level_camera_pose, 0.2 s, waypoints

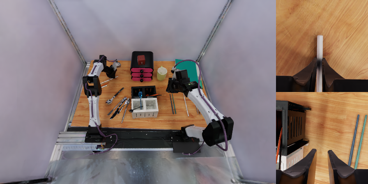R 205 763 478, -27 76 59, 96 24 13, 16. L -242 917 723, 52 82 25, 48 -4 -88, 7. Camera 943, -2 86 52, 100 2 0
R551691370473576559596524513016 L440729431552582525548496412007

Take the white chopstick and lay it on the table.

R543679376457577547590537521015 L447712422557577529536508407000
